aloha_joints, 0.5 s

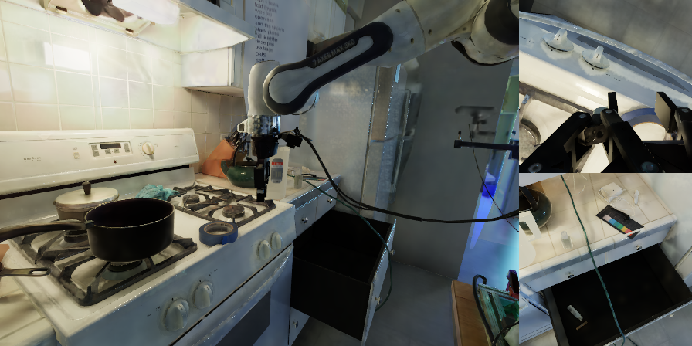R joints 2 18 8 -102 -3 119 -15, 626 91 118, -3 0 -100, -44 90 1, 42. Camera 262 658 328, 54 -81 -21, -83 -56 5
[0.027, 0.321, 0.131, -1.773, -0.056, 2.075, -0.256, 0.48]

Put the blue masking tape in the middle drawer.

[0.202, 0.722, 0.148, -1.206, -0.116, 1.848, -0.077, 0.48]
